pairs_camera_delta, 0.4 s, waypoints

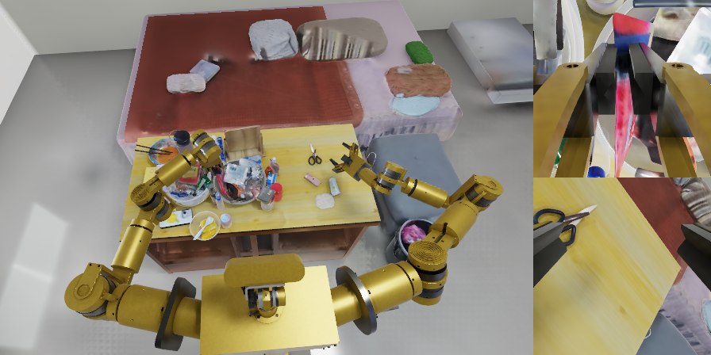R 330 -117 1415, -22 -42 88, 57 -79 -23, 78. L -232 -26 1423, 2 31 95, 94 -32 9, 8. Camera 1322, -1 -52 -85

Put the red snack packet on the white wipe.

R: grip=+1 | L: position x=+2 y=-30 z=-64 rotation rx=+0.1 ry=+0.2 rz=+0.0 grip=-8
